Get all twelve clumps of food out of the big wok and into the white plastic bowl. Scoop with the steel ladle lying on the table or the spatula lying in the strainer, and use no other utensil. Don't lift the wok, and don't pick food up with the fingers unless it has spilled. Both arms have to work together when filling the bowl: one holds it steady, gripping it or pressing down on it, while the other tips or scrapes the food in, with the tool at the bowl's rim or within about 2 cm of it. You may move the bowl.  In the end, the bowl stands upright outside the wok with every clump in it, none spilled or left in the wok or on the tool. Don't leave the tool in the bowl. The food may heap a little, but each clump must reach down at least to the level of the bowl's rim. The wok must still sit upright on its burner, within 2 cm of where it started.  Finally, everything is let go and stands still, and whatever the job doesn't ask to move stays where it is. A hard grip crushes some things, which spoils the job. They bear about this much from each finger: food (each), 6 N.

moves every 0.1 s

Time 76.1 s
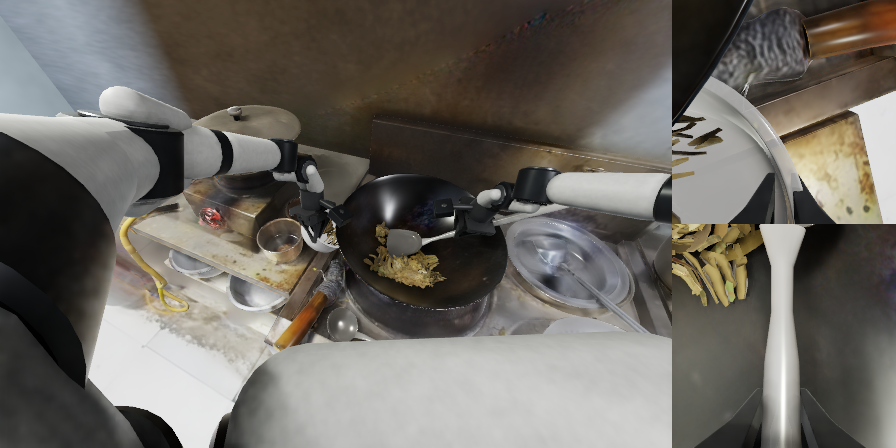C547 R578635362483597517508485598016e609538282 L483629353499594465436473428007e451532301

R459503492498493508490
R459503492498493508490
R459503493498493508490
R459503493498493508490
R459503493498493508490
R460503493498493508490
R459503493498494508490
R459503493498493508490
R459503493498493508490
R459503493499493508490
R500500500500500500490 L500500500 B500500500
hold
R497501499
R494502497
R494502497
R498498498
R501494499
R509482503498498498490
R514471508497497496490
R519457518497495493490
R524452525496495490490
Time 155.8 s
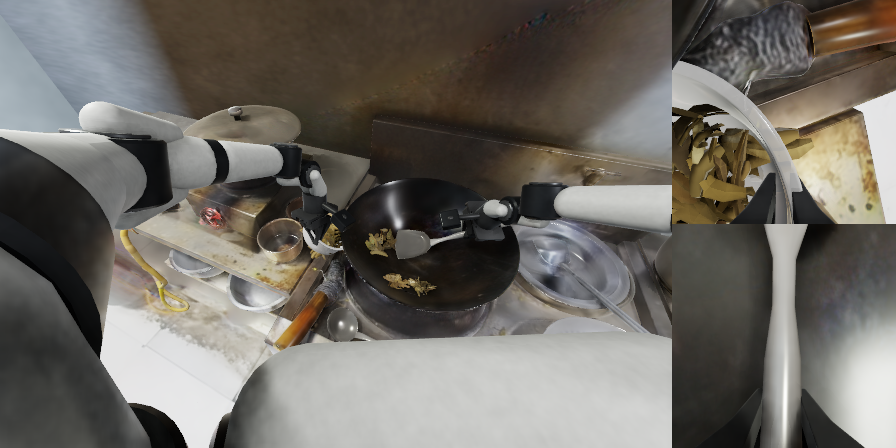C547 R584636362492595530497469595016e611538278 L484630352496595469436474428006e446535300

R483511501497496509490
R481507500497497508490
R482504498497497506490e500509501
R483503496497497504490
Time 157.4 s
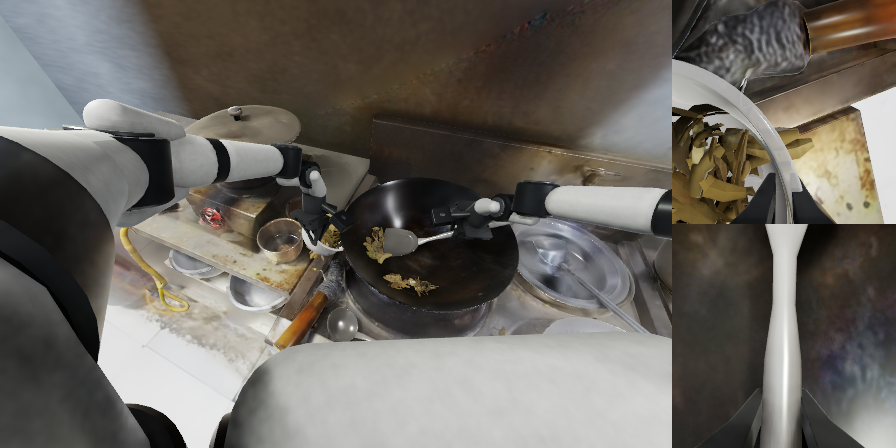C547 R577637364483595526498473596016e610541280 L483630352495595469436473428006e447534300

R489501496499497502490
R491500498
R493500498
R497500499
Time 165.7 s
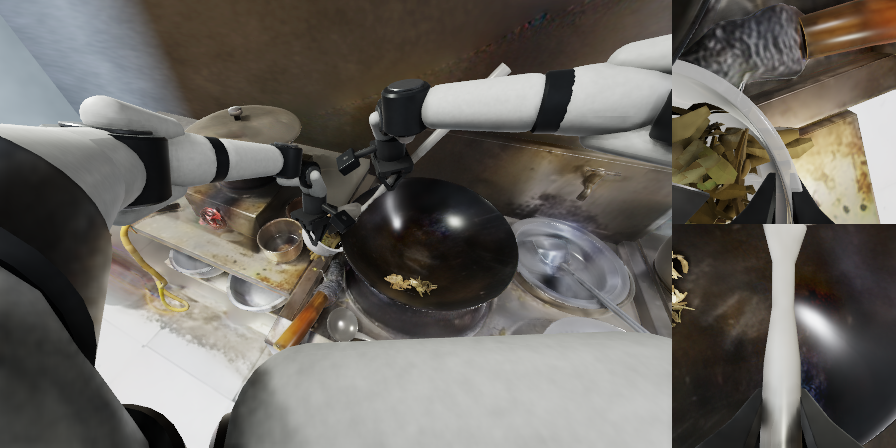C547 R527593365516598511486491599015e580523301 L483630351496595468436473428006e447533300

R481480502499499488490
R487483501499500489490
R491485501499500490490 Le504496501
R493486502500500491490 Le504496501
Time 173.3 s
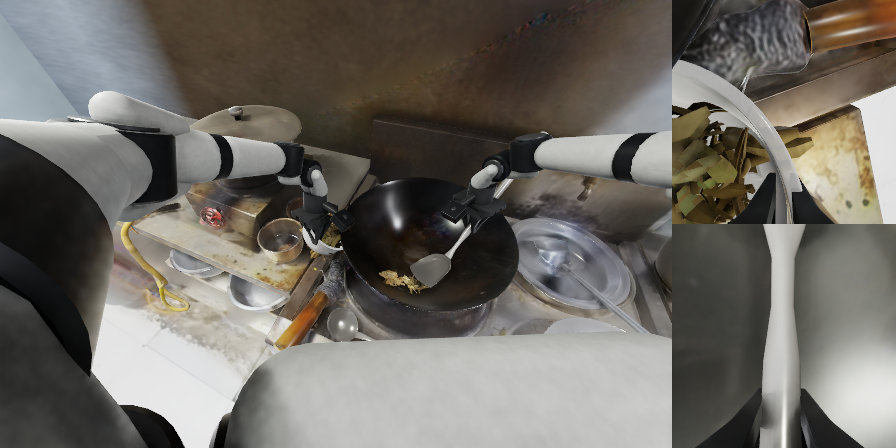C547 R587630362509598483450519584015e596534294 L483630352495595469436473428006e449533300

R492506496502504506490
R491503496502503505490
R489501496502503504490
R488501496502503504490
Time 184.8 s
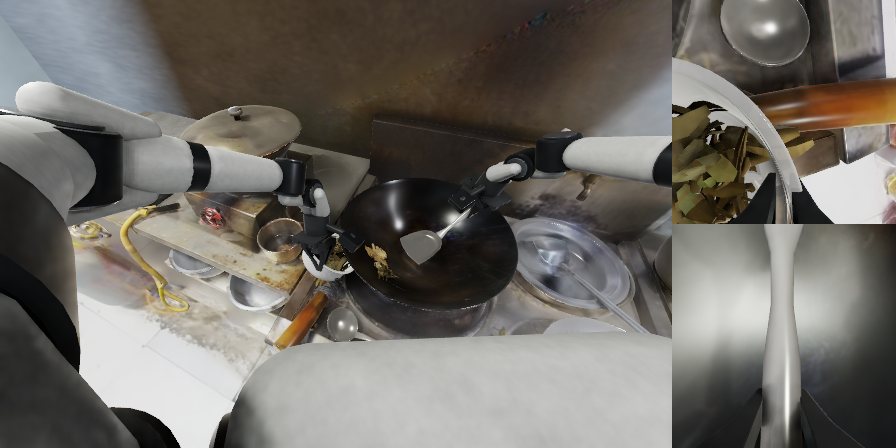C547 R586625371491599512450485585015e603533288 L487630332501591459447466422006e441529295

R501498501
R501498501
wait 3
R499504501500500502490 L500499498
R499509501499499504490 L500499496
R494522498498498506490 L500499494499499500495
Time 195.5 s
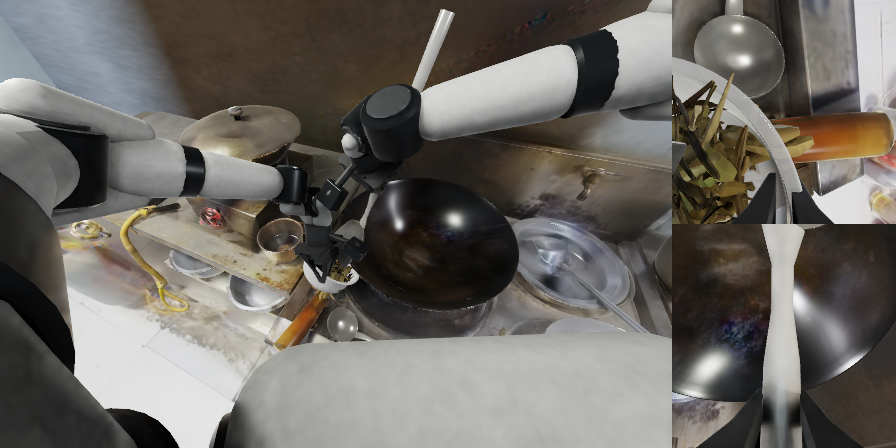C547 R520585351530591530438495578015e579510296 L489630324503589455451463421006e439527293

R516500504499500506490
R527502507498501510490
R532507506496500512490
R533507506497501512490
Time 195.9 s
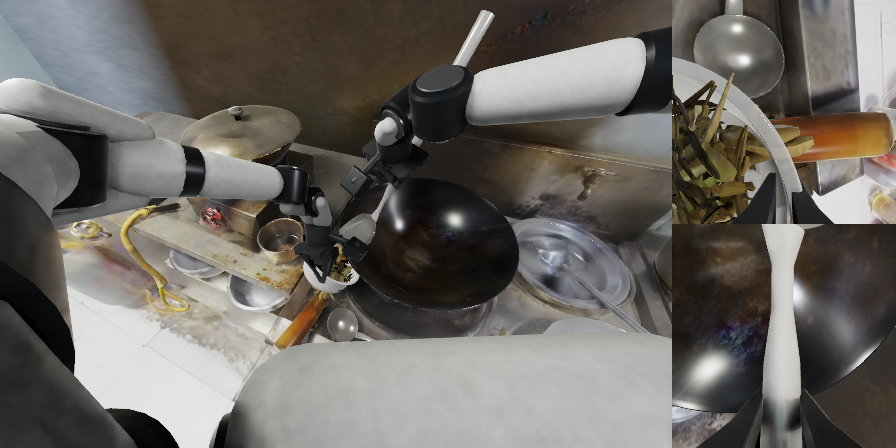C547 R529584354521594528439490579015e590511291 L489630324503589455451463421006e439527293

R533511504498504511490 L500499499501500499495
R531516501498504510490 L499500497501500498495
R530519500498504510490 L498500496500500498495
R530521499499506509490 L498500490500499495495
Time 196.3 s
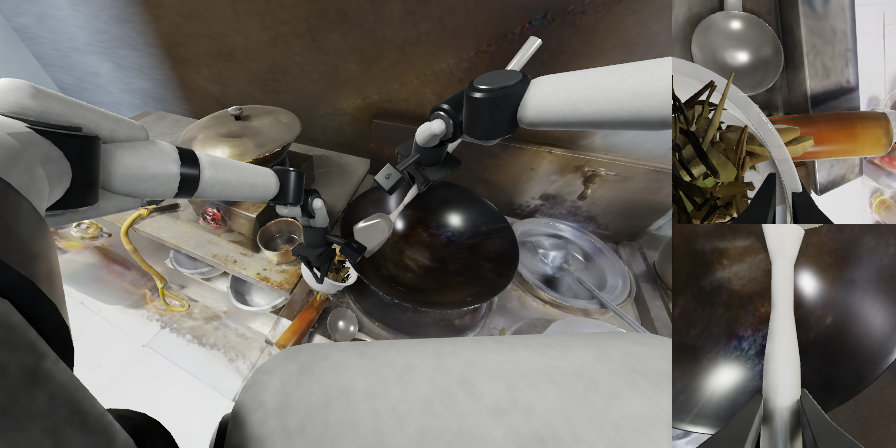C547 R544589356509597524447484583015e601514283 L488630323505590457451465420006e437527292

R529523499500508508490 L499500483501500492495
R528524498500508507490 L498501478500499491495
R516517497499505505490 L498500486499499494495
R517517497499505505490e511511492 L503501481499499492495
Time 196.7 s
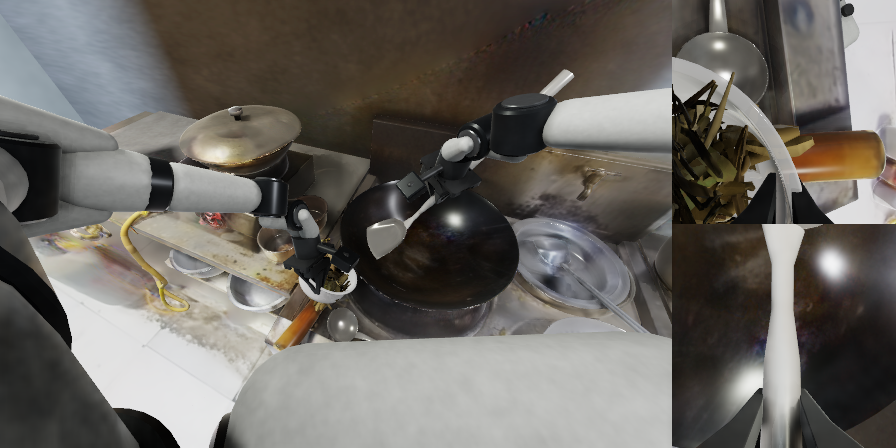C547 R554597356504597523457482588015e606518279 L487630317514590458449470419006e432526287

R521521498500506507490e512513490 L509501471500499489495
R527526497500508507490 L510503461499499487495
R518520495499506505490 L504503475499499492495e485505487
R515517496500505505490 L507503479501499493495e487506487
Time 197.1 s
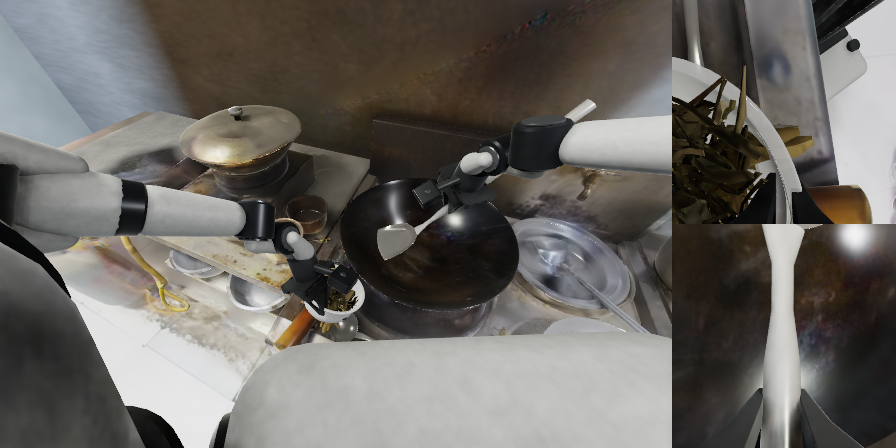C547 R563605356500598522466479592015e609521276 L490632306526587458446477419006e427527282

R517518498501506506490 L514503474503499490495
R523523498500507507490 L517506465503498488495
R519520496499506505490 L510506472501499492495
R517519497500506505490 L512505478503499492495
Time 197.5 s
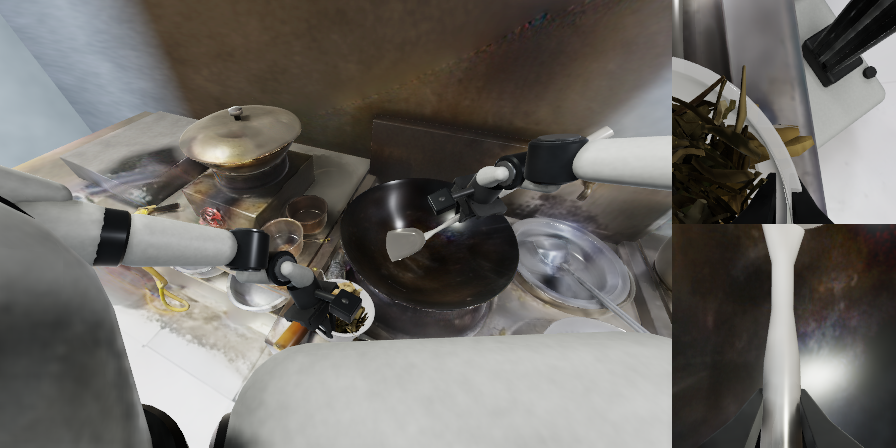C547 R571612355497598521475479595015e611523273 L494634295536585461446485417006e423529277

R517520498501507507490 L517506479507499490495
R523523498501508507490 L519508470506499489495
R527529493499509507490 L523509469504499491495
R523528495500509508490e508516494 L528506476505499492495e496520498
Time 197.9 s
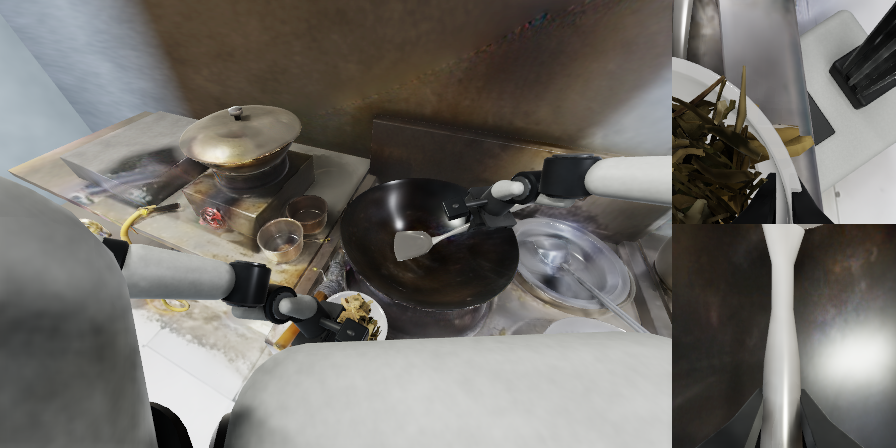C547 R580621355490597523489476596015e613527272 L502638287548583472448502415006e421533275

R520525497501508508490e507516495 L529504481505499493495e498521500
R515529494500507507490 L532502479502498495495
R509531493500505507490 L533503481
R506529497501504507490 L540499480501500497495
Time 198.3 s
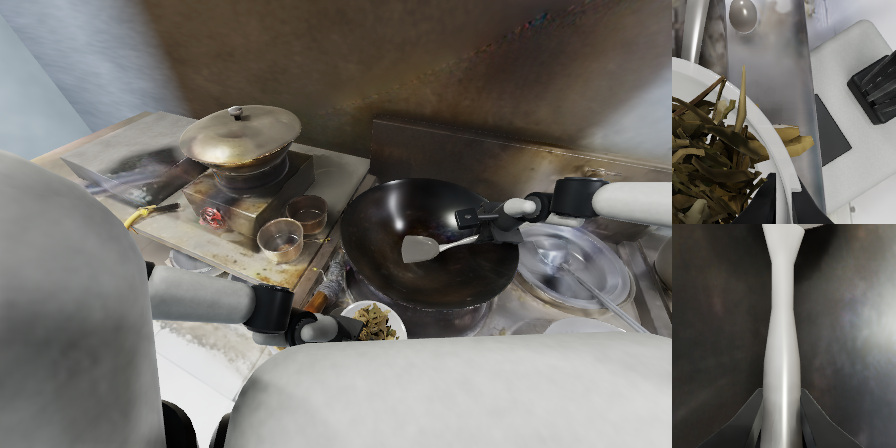C547 R588631353485596523499476597015e615533271 L513641281551583477451507413006e423541277

R502518499501502505490 L530497484501500496495
R497515500501501505490 L529498483500500497495
R493514502502500505490 L531500484
R493517503502500505490 L541498481500499497495e514534508
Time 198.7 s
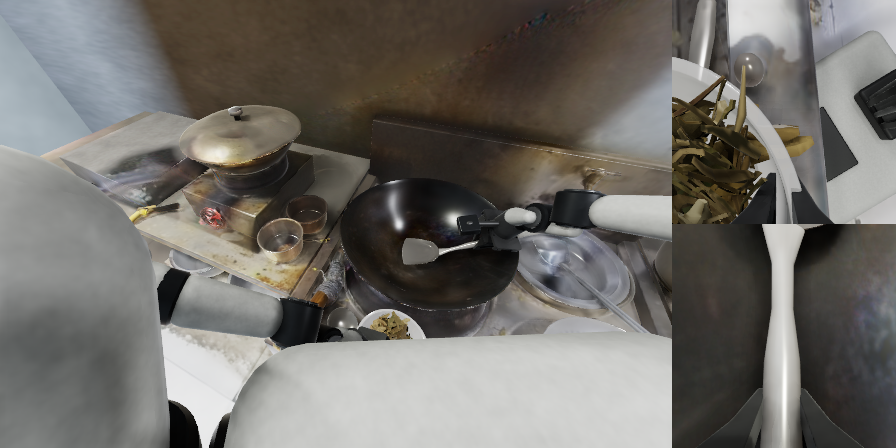C547 R589637354481595524502476597015e615537272 L523642276552583479452508413006e427549281

R494514500501500504490 L533494484500500496495e509527503
R494508500 L531496489500499497495
R495503501 L534499494501497499495
R497502502 L544497494501497497495
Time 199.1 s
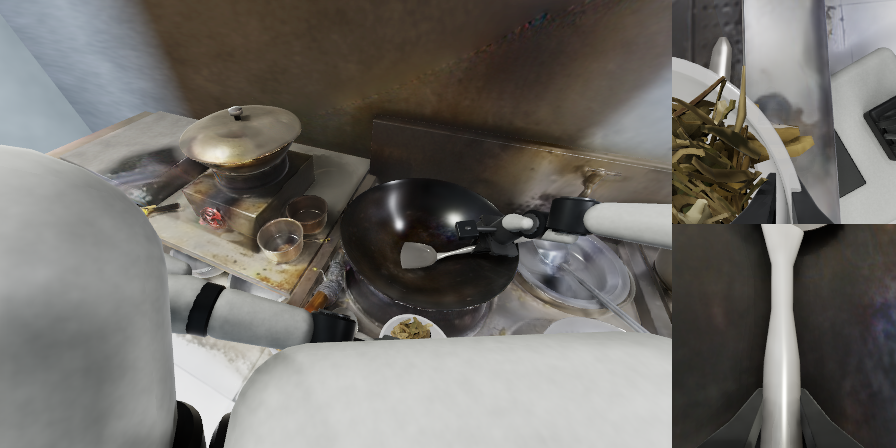C547 R588641353479595524503476597015e615539272 L535642273553583482455510411006e432560284

R496501502 L533496491499499497495
R496501501 L531497495499498498495
R496501501 L534501499500496499495
R496501501 L543499498500496498495
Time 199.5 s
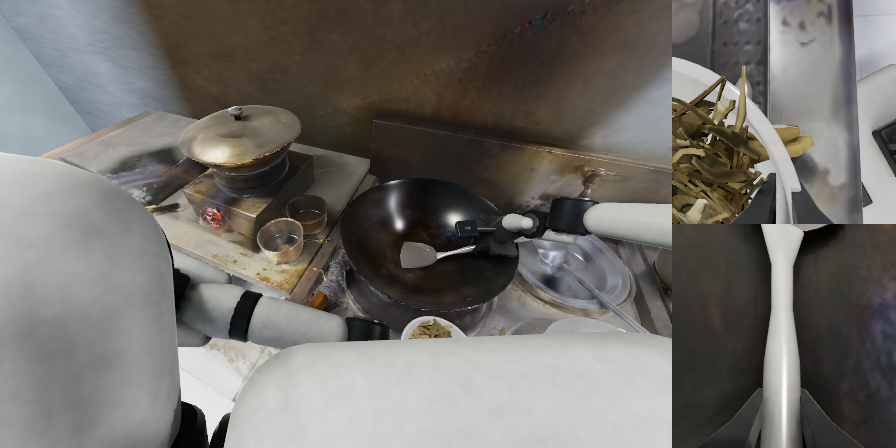C547 R588641354479595524503476597015e615539273 L547644272554583484458510410006e441570286

R496501501 L534495493499499497495
R498500500501500501514 L533495497500498498495
R499500500 L535500502500496499495e527527494
R499500500500500500496 L543499501500495498495e533530492
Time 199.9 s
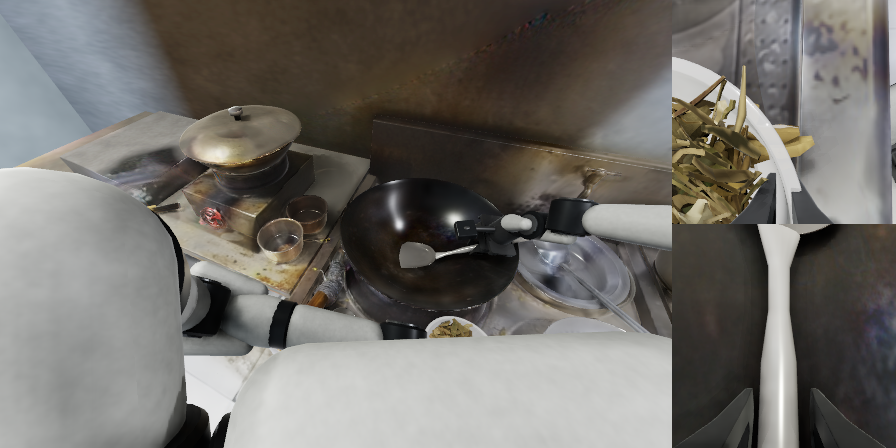C547 R587641354478594526503474597023e615539273 L559644273555582486463510408006e452580286

R499500499500500500488 L533495495499498497495
R500500499500500500507 L531497500499497498495
R500500499500500500512 L534502510500494499495
R500501499500500500508 L540502511500493499495
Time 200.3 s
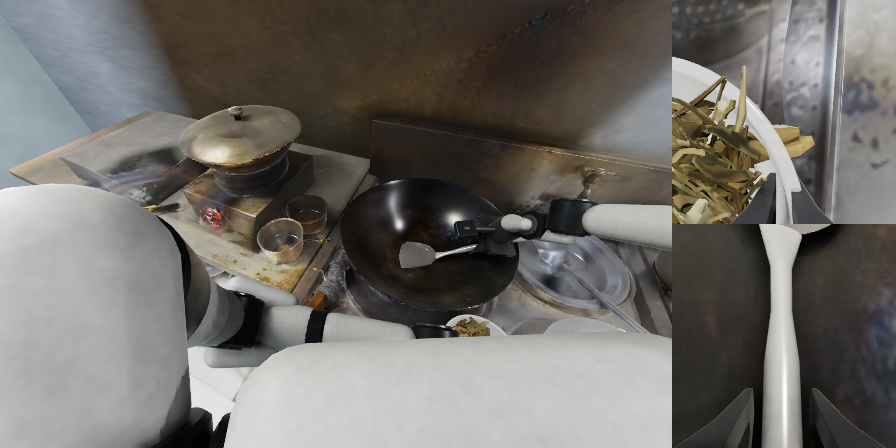C547 R587641354478594526503474597026e615540273 L571646275556582489468509406006e462587284

L530496502500497497495
R500500499500500500515 L528502503500497497495
R500499500500500500514 L528515507501495499495
R500499500500500500508 L522510505501496499495
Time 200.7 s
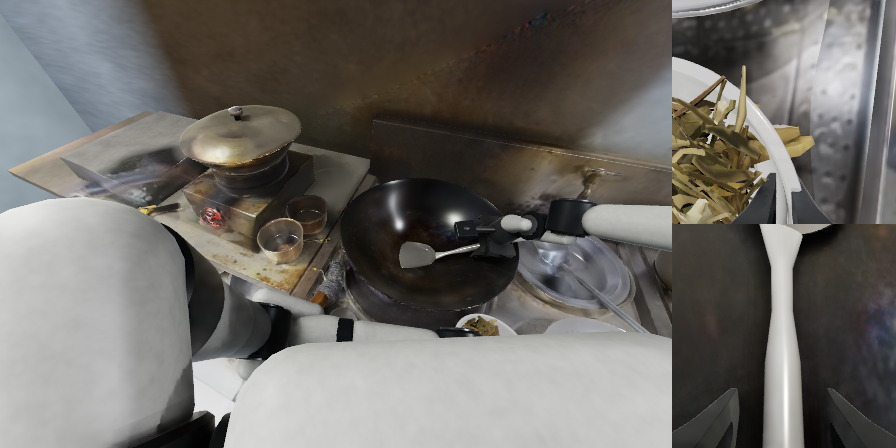C547 R587641354478594526503474597039e615539272 L579652277555583492473509404006e471591282

R501495499 L515501498500499497495
R502490498 L511502498500500496495
R503479495 L507504499
R507471491 L504500500
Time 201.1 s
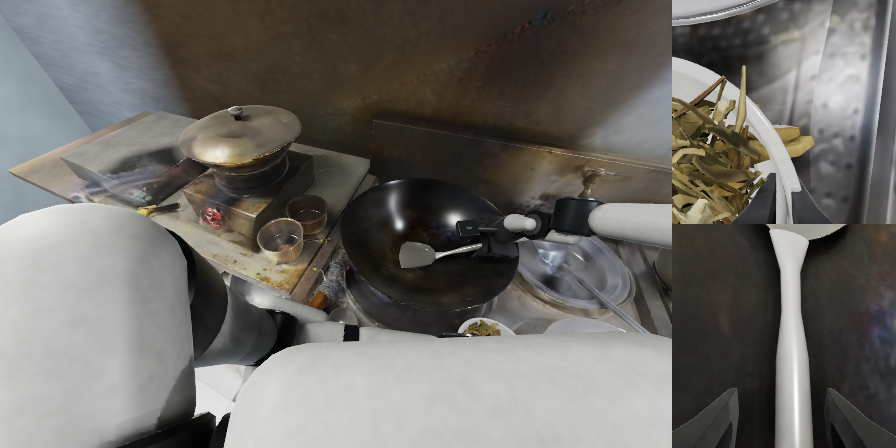C547 R587637352477594526503474597040e616536270 L581654276556582492474509404006e473593280

R509463491 L506494500
R508463488e506474479 L506494501
R505470488e505480482 L506494501
R505477488 L506494501
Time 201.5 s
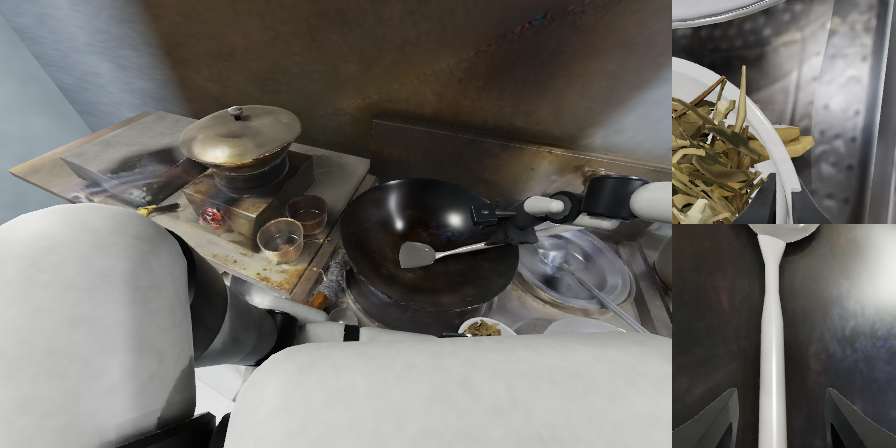C547 R589623350477593528502472596040e617527264 L582654276557582492474509404006e473593280

R505485484497501499500 L505495500
R503483488 L503496500
R502481494 L502497500
R503485494 L501497501
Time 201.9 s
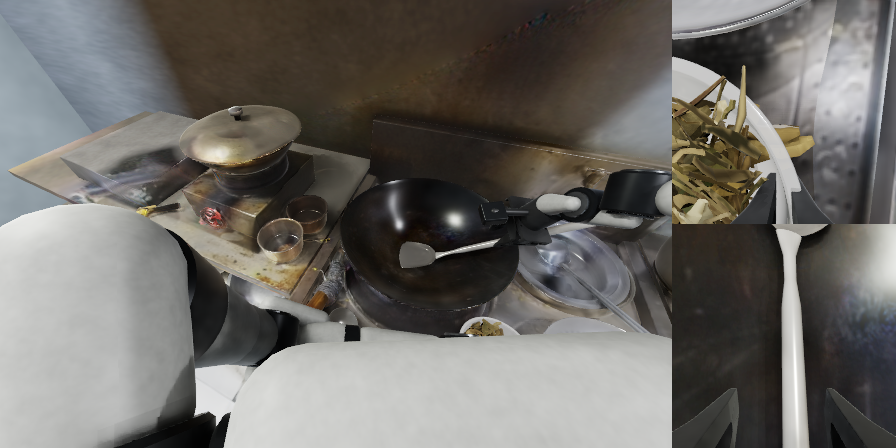C547 R590618346478594527503473596040e618522260 L582654276558581493474510404006e473593280

R502490493 L501498500
R501493495
R500493496
R499492495
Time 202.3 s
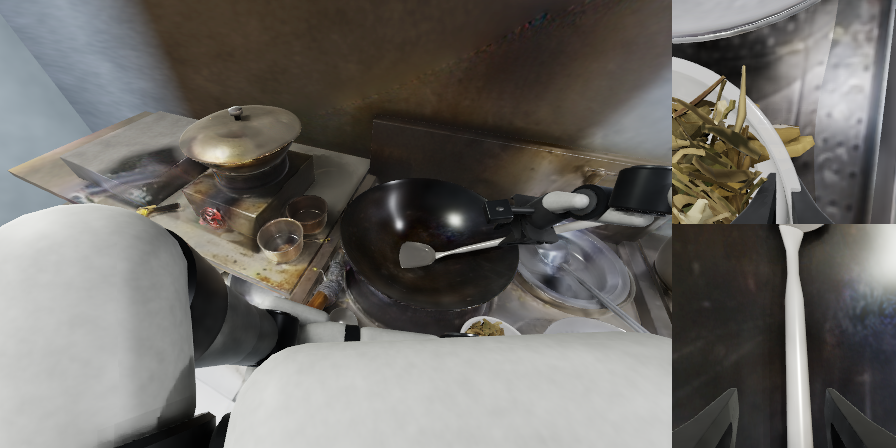C547 R591616344478594527503473596040e617520258 L583653277558581493474510404006e473593280

R499491495
R500491495
R500493496
R499496497
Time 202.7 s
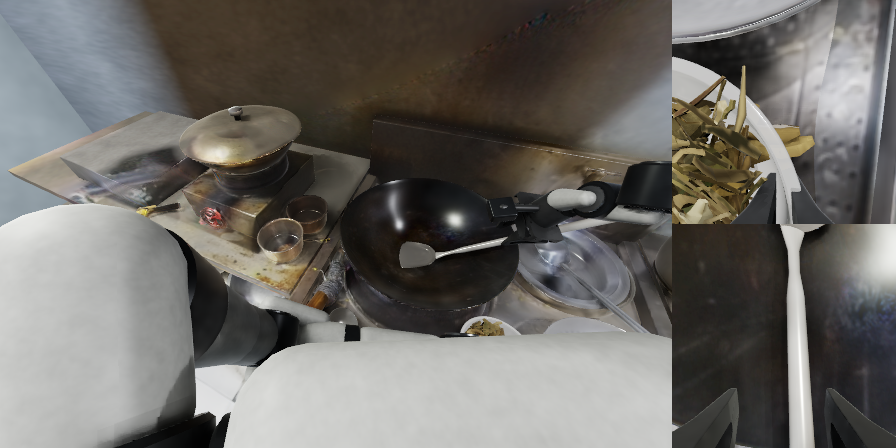C547 R591614343479594527503473596040e617518257 L583653277558581493474510404006e473593280

R498498498
R498498498
R498498498
R499498499
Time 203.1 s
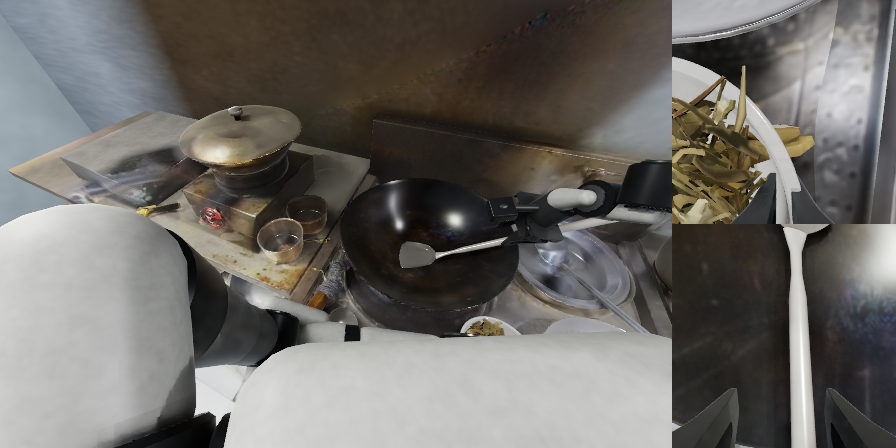C547 R591614343478594526503474596040e617518257 L583653277558581493474510404006e473593280

hold
hold
hold
L501503500
L501506500501500500495
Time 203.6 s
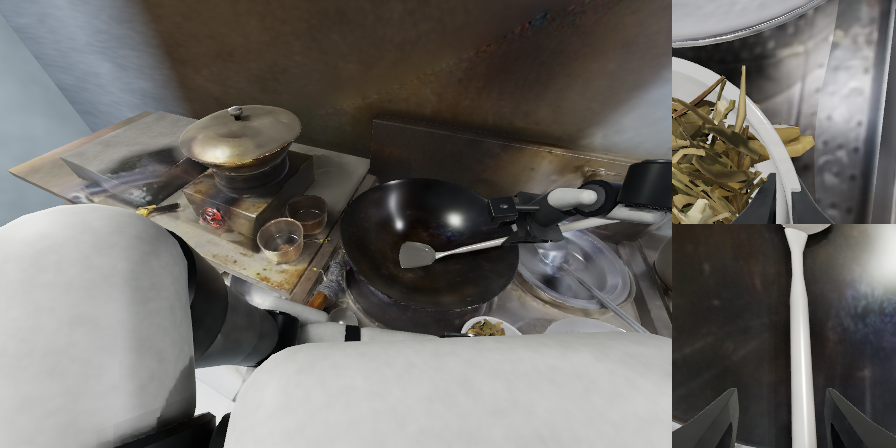C547 R591614343478594526503474597040e617518256 L583653277559581493474510404006e473593280

L502513499
L501519498502500501495
L501517496
L501513496
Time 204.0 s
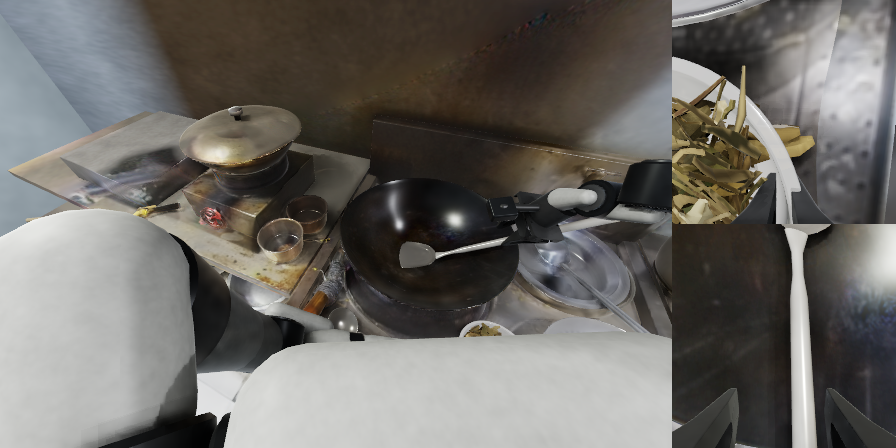C547 R591614343478594526503474597040e617518256 L584659276558581494474512404006e475594278

L501506499
L500504500
L499503500
L499502500
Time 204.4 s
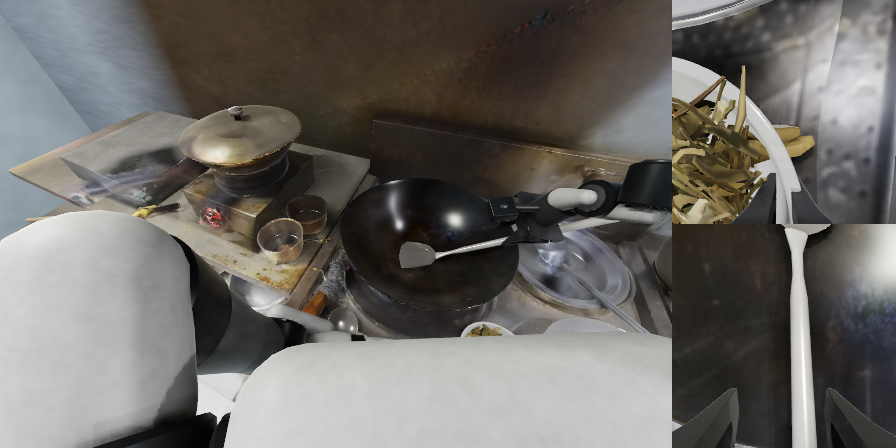C547 R591614343478594526503474597040e617518256 L585660276559581494474512404006e476595278

L499502499500500500514
L498502499500500501506
L497502498500500501513
L496503498500500501507
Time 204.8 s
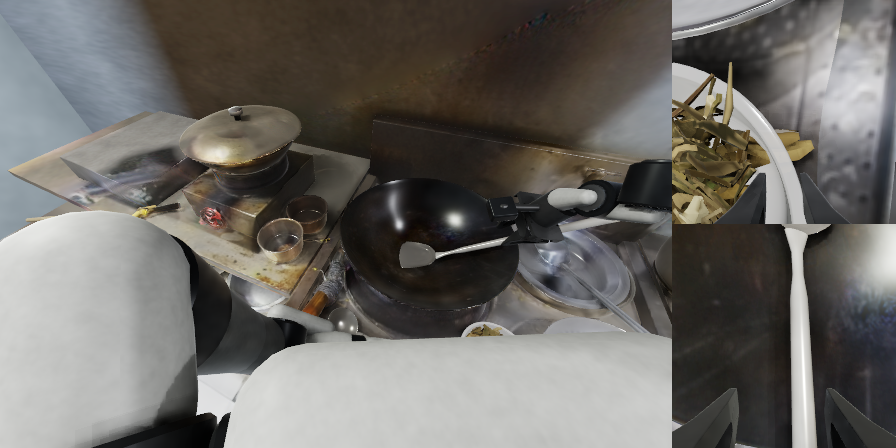C547 R591614343478594526503474597040e617518256 L585660276559580495474513404017e476595278

L497503498500500501507
L497502499
L496499499
L495496499
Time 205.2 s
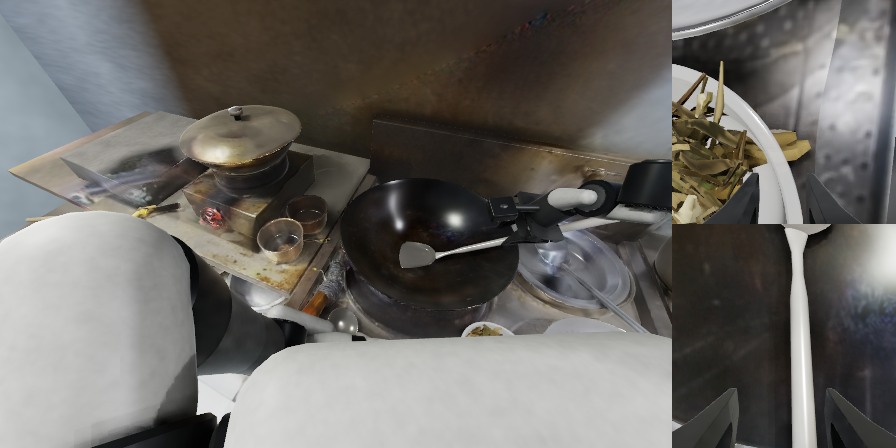C547 R591614343478594526503474597040e617518256 L585659275559580495474513404021e475595278

L495486500
L492481500
L490472499
L488467497
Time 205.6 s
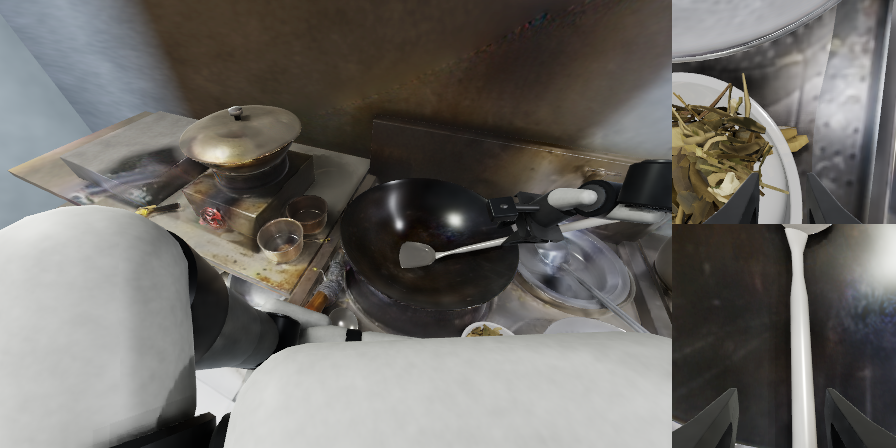C547 R591614343478594526503474597040e617518256 L583649275560580495474513404021e473593280

L488462496
L487461496
L489471496
L492482498
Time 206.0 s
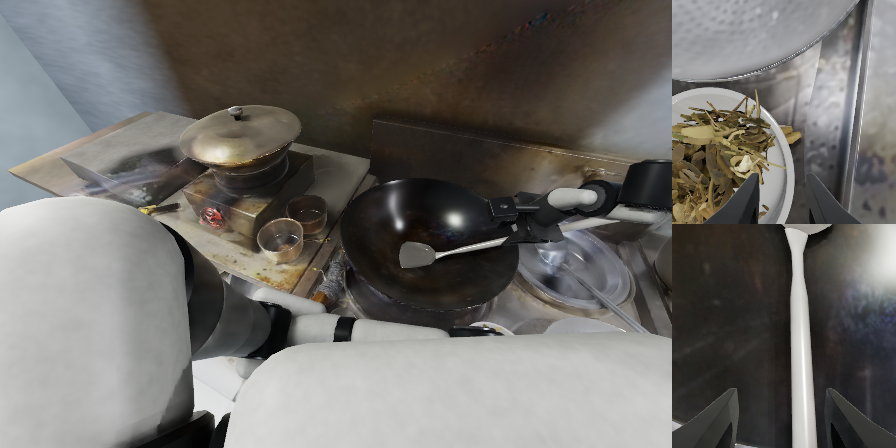C547 R591614343478594526503474597040e617518256 L580635273560580495474513404021e470590282

L493495499
L495499499
L496501500
L497501500
L497501500
L497501499
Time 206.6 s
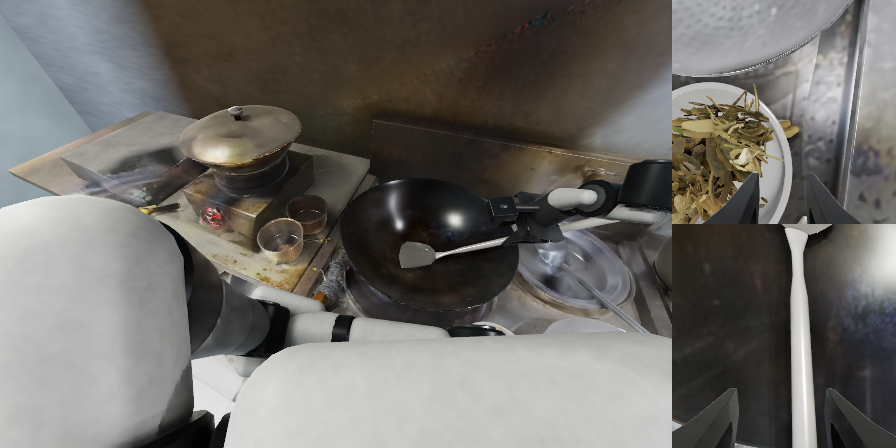C547 R591614343478594526503474597040e617518256 L579634273559580495474513404021e470590283

L498500500
hold
hold
hold
